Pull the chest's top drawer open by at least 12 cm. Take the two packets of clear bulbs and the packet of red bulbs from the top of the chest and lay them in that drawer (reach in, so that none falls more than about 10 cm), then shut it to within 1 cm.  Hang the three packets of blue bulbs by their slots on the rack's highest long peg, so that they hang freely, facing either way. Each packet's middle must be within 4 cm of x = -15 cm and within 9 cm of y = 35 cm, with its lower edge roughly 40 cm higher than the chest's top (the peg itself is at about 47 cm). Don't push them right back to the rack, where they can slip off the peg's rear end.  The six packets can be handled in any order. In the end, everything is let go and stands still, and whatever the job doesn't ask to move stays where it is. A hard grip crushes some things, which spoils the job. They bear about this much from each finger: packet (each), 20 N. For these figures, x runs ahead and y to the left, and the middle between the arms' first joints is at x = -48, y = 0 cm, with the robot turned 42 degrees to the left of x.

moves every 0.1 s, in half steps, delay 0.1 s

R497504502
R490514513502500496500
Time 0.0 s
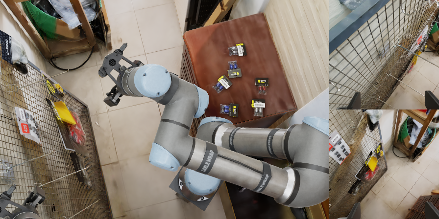C577 R470796338462589525558501582088 L407792248461588528557499582087

R476530528504498489500
R461554548507496482500
R448580567508494474500
R436608587510492467500
R432638605511490459500
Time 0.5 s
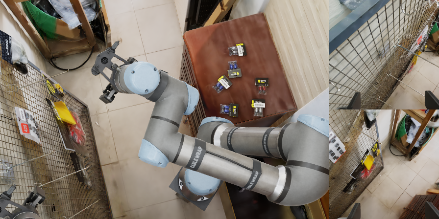C577 R466802342468591527556496582088 L407792248461588528557499582087

R432668622512488453500
R438700636511486446500
R451730646509484440500
R468686613506486452500
R483708616504484449500
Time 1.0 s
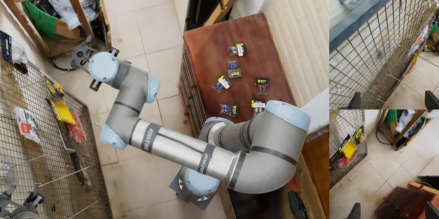C577 R456827361489594531548478585088 L407792248461588528557499582087

R504732618501482446500
R509688594502486456500
R528722599498482448500
R552750601495480444500
R548704579495484454500
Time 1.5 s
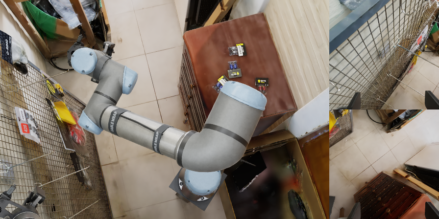C577 R455858377511594532533466588088 L407792248461588528557499582087

R574734580491482449500
R600756575487478444500
R585708556490482454500
R613732549485480448500
R639746540481478446500
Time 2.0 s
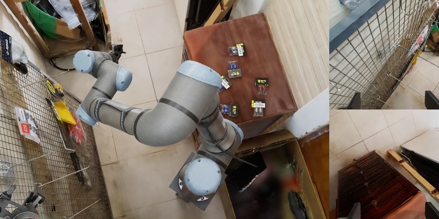C577 R466894389533590530514464592088 L407792248461588528557499582087

R617698528484482457500
R642714517479482453500
R662718504476480453500
R633672499481484462500
R653680489478482459500
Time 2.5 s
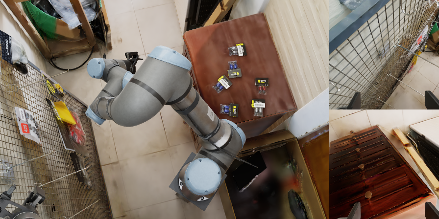C577 R485926393551582526497471596088 L407792248461588528557499582087

R664678478476482458500
R680682465472482456500
R645640469477486467500
R643630463477486467500
R635614459478488471500
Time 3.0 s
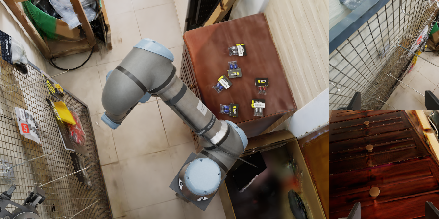C577 R508952390565573522483485597088 L407792248461588528557499582087

R628604457479488473500
R615588460482490476500
R588566468485492481500
R560542477490496487500
R536524485494498492500
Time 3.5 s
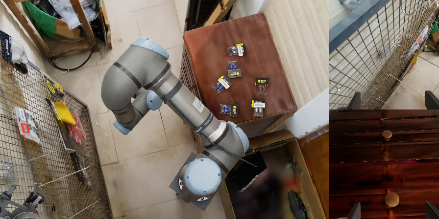C577 R526966385573566519477498597088 L407792248461588528557499582087

R520512493
R510506497
R506504498
hold
hold
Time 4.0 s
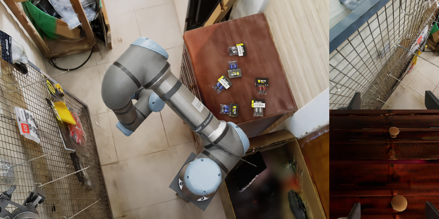C577 R529969383575564518476500597088 L407792248461588528557499582087

hold
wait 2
R508504507500500497492
R517508512502500493492
R526514518503500490492
R531518521503500488490
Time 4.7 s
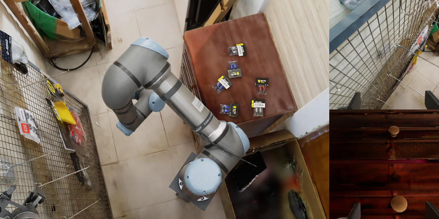C577 R530969384575563518476500597085 L407792248461588528557499582087

R535520523503500488500
R538520524505500486500
R534518522503500488500
R536516518503500490500
R537512515502500493500
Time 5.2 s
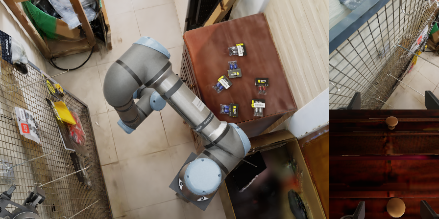C577 R535972387579558520476500597078 L407792248461588528557499582087

R531508511
R524506509
R515504506500500500460
R510502503500500500460
R504502502500500500460
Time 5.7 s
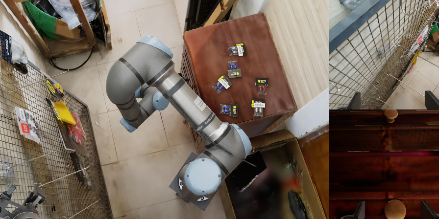C577 R539973389581556520476500597078 L407792248461588528557499582087

hold
R500500500500500500464
R500500500500500500478
R500500500500500500491
R500500500500500500491
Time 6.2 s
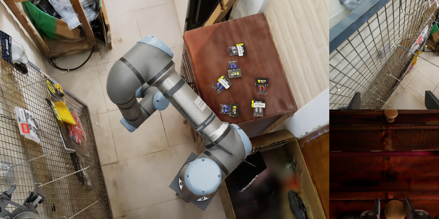C577 R540974389581556520476500597034 L407792248461588528557499582087

hold
R498496497
R498496497
R498496497
R499496496
R499496496
R500496497
R500496497
R495496496
R491496494
R478496491
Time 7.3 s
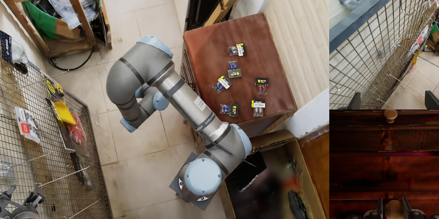C577 R539974389580556520476500597029 L407792248461588528557499582087

R469496489
R500500500
hold
R505500504
R505500504
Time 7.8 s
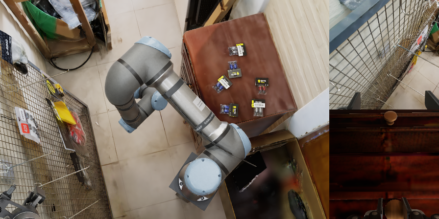C577 R538973388580556520476500597029 L407792248461588528557499582087

R504500502
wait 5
R492500499
R486500498
R474500495
R461500492
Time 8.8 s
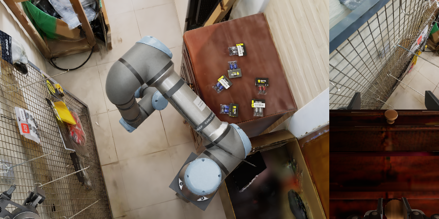C577 R538973389581556520476500597029 L407792248461588528557499582087

R454500490
R449500489
R447500487
R447500487
R446500489
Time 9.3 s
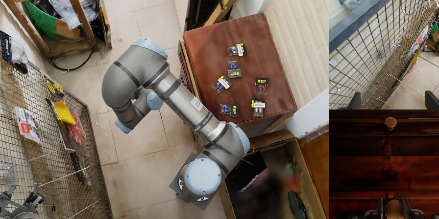C577 R533973387581555520476500597029 L407792248461588528557499582087

R446500489
R457500490
R457500490
R457500490
R453500488
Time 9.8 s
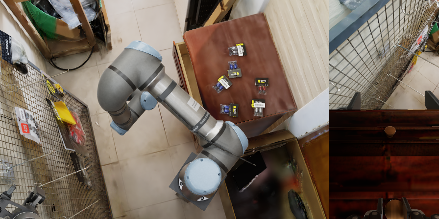C577 R526973385581555520476500597029 L407792248461588528557499582087

R449500489
R447500487
R447500487
R445500487
R445500487
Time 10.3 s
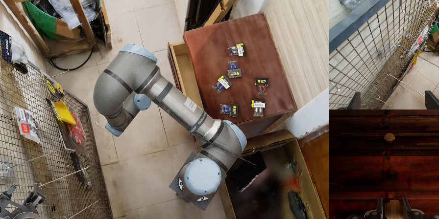C577 R520973384581555520476500597029 L407792248461588528557499582087

R456500488
R457500490
R456500488
R453500488
R450500488
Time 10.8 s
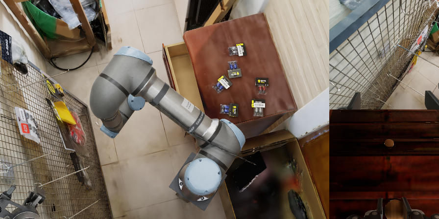C577 R513973382581555520476500597029 L407792248461588528557499582087

R447500487
R447500487
R446500486
R445500487
R456500488
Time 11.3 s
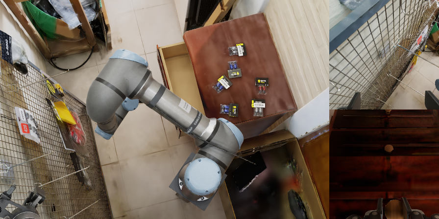C577 R506973381581555520476500597029 L407792248461588528557499582087

R467500493501500502540
R479500496501500502540
R488500497501500502540
R490500497501500502540
R496500498500500500529
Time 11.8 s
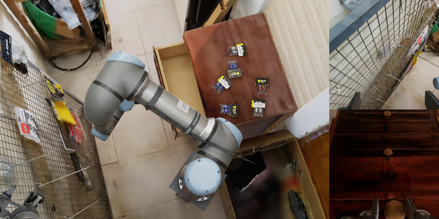C577 R502973380581556520476500597048 L407792248461588528557499582087

R496500498500500500514
hold
hold
hold
hold
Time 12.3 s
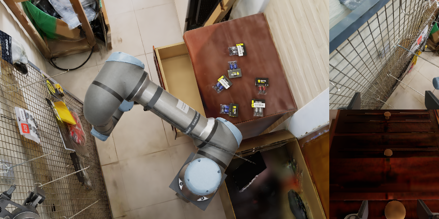C577 R501973379581556520476500597070 L407792248461588528557499582087

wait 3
R494456499497500512500
R488412497494500525500
R484372495491500537500
R480346493490500546500
R482344493487500553500
R484350492485500557500
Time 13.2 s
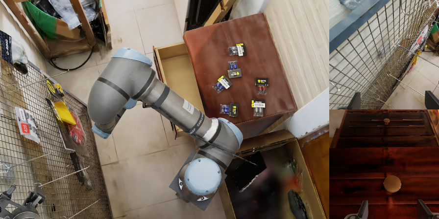C577 R499960379572567518476500597070 L407792248461588528557499582087

R490368493485500559500
R494384495485500559500
R495398496486498561500
R498406497486498561500
R498432497488498547500
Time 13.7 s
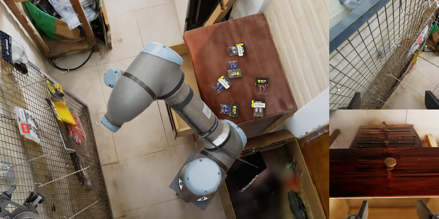C577 R497941378549587512476500597070 L407792248461588528557499582087

R499454498492498532500
R502474499496500518500
R502486499497500510500
R502494499
hold
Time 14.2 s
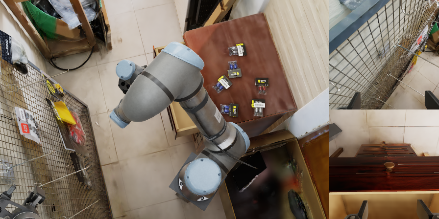C577 R497934378533594509475500597070 L407792248461588528557499582087

hold
hold
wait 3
R505502506
R519504525497502502500
R543506556492504506500
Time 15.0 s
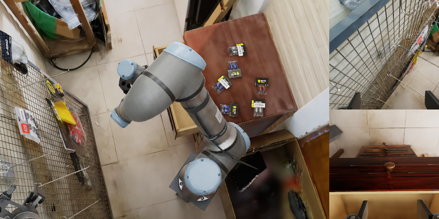C577 R497933378532594508476500597070 L407792248461588528557499582087

R574508590487506510500
R611510622484508515500
R651512649481510522500
R696510667483510528500
R665508633487508523500
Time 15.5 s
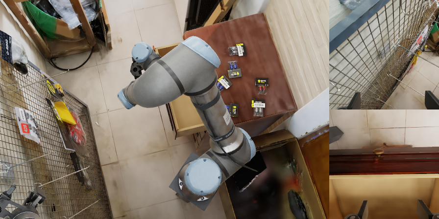C577 R509935392527596501479505598070 L407792248461588528557499582087

R697504636491508524500
R731502631495508526500
R691500601497506520500
R727498599500506523500
R751496588503504523500
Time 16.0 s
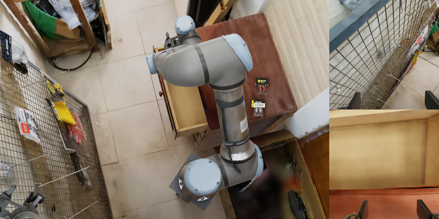C577 R539935413514599495482507598070 L407792248461588528557499582087

R704496566503504518500
R722494557506504518500
R720494541508504517500
R710492531508502514500
R674494520507502512500
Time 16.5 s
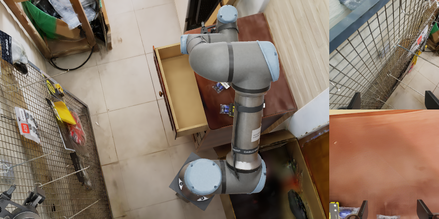C577 R572934423504600497484504599070 L407792248461588528557499582087

R620496512506502508500
R572498505
R537500502
R517500502
R508500501
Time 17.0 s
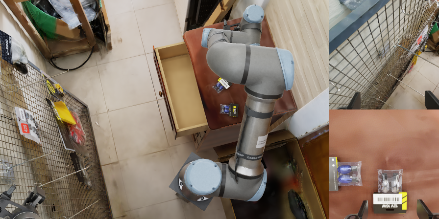C577 R590934425500600500485500599070 L407792248461588528557499582087

hold
hold
hold
hold
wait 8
R500512500
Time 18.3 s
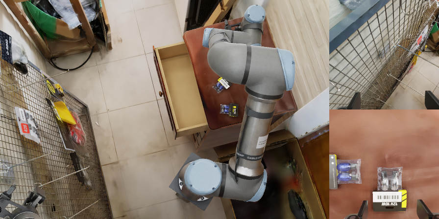C577 R591934425500600500485500599070 L407792248461588528557499582087

R499524498
R499536498
R499544498
R499548498
R499550498
R500540500
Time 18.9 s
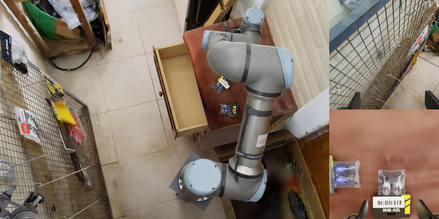C577 R590939424500600500485500599070 L407792248461588528557499582087

R501532502
R501524502
R500516503500498500487
R500510503500498500487
R500504503500498500487
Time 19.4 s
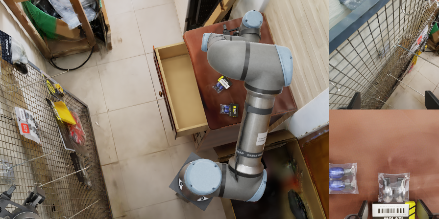C577 R590943424500600500485500599070 L407792248461588528557499582087

hold
hold
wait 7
R499486498
R499474498
R480442493
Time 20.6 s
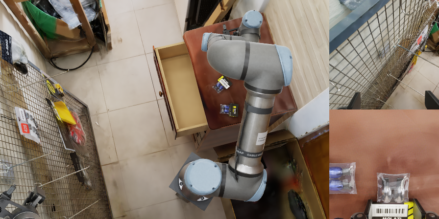C577 R590944424500600500484500599058 L407792248461588528557499582087

R460414490
R439392483
R427380480
R439404483
R457434487
